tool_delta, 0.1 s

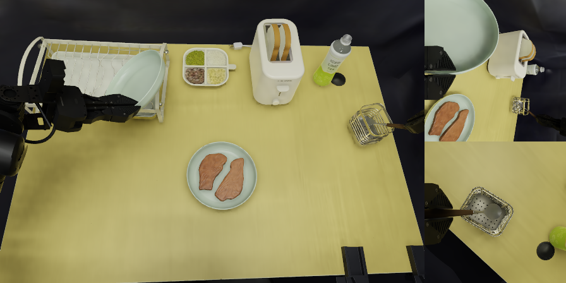R 561 715 355, -12 99 10, 68 0 74, 13. L -167 641 352, 78 54 33, 39 0 -92, 5. Camera 876, 3 92 39, 100 -3 0

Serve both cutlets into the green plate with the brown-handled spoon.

R498501451500501500487 L468544493499485519495
